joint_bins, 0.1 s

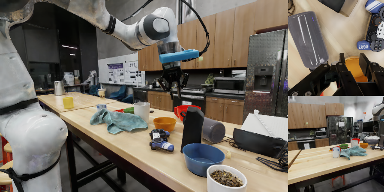R joints -6 -18 -22 -123 -11 113 -59, 427 -264 194, 7 -12 -99, -58 80 -14, 31. Camera -168 -470 295, 84 51 -15, 52 -86 -4

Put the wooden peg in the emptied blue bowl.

124 137 121 140 133 122 123 90
